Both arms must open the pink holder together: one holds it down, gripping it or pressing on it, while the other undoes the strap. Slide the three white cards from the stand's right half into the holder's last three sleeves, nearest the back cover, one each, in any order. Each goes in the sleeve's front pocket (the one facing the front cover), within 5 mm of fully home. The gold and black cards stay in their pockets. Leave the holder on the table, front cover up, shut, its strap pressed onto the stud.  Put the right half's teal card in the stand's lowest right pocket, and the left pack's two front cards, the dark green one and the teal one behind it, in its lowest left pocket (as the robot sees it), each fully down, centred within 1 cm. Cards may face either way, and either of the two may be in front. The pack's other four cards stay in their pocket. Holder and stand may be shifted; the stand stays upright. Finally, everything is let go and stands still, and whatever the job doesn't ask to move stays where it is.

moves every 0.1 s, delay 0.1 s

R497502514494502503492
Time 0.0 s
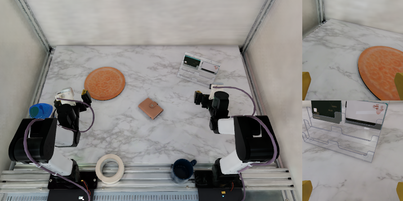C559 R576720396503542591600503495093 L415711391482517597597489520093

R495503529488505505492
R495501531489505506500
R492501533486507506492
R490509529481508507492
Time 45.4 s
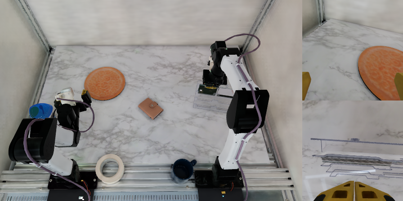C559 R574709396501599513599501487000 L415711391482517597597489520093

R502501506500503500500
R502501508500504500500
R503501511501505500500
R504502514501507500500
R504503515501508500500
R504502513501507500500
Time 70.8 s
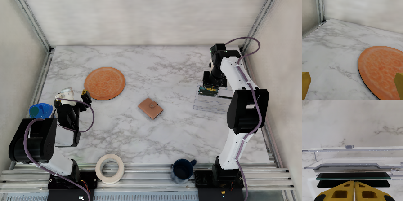C559 R575712395503599512598500481000 L415711391482517597597489520093

R497498481496500500500
R497497481496500500500
R498497484497500500500
R498497486497500500500
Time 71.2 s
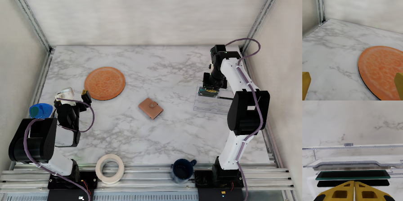C559 R575712393503599511598500481000 L415711391482517597597489520093

R498497487497501500500
R498497489
R500500500500500500500
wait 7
R500497499
R499495498501500500500
R499487497504500500514
R499480497506500500514
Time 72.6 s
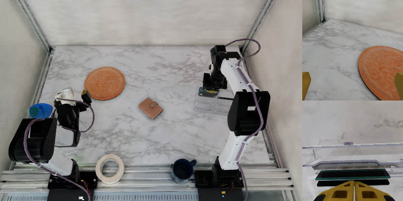C559 R575712392502599511598500481002 L415711391482517597597489520093

R499481497506500500511
R499481502507500500500
R499484505507500500500
R499487506506500500500
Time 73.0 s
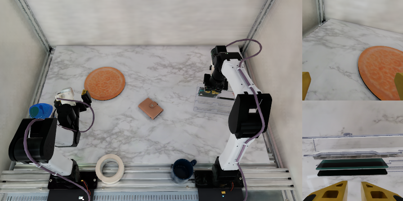C559 R575710390502599511598500481014 L415711391482517597597489520093

R499488506506500501500
R499487506506500501500
R500488506506500500500
R500491506505500500500
R500495506503500500500
